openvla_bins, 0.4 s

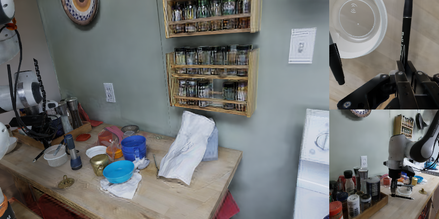R -543 167 1027, 9 93 36, -100 7 7, 10. Camera 516, -9 -93 -34

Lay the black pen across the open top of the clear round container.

150 110 112 126 103 119 1
